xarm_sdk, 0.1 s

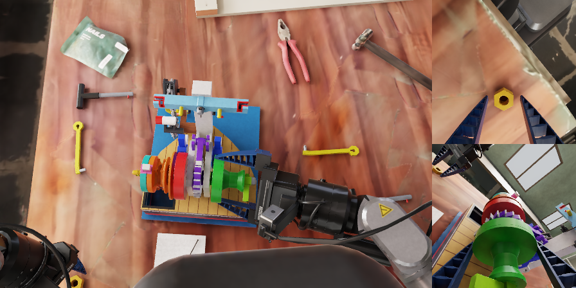R 314 -29 136, 35 92 -16, 64 -11 76, 90. L 155 284 16, -19 -21 -96, -77 64 1, 49. Camera 134 -7 775, 37 -3 -93, -7 -100 0
right.set_servo_cartesian([314.1, -28.9, 135.6, 101.8, -38.9, 151.7])
right.set_gripper_position(757)
left.set_servo_cartesian([154.9, 283.8, 16.2, 179.3, -16.6, -129.6])
left.set_gripper_position(416)

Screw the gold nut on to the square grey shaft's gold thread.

right.set_servo_cartesian([314.1, -29.0, 135.5, 101.8, -38.9, 151.7])
right.set_gripper_position(626)
left.set_servo_cartesian([155.0, 284.1, 16.1, 179.3, -16.6, -129.5])
left.set_gripper_position(104)
